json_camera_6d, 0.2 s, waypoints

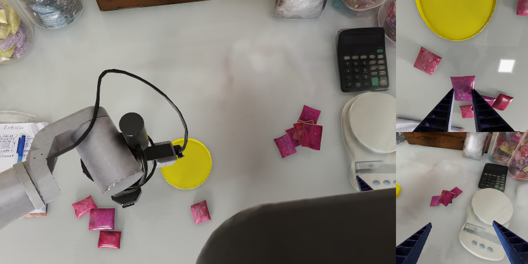R 345 68 776, -31 -55 77, 92 -37 11, 103. L -149 105 874, 1 28 96, 33 91 -27, 31. Camera 919, 0 -28 -96
{"right": {"position": [0.345, 0.068, 0.776], "rotation": [-0.229, -0.746, -0.625, 0.922, -0.372, 0.106], "gripper": 0.103}, "left": {"position": [-0.149, 0.105, 0.874], "rotation": [0.944, -0.319, 0.088, 0.331, 0.906, -0.265], "gripper": 0.031}}

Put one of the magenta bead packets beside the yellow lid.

{"right": {"position": [0.345, 0.068, 0.776], "rotation": [-0.229, -0.746, -0.625, 0.922, -0.372, 0.106], "gripper": 0.103}, "left": {"position": [-0.134, 0.093, 0.904], "rotation": [0.960, -0.267, 0.080, 0.279, 0.922, -0.269], "gripper": 0.000}}
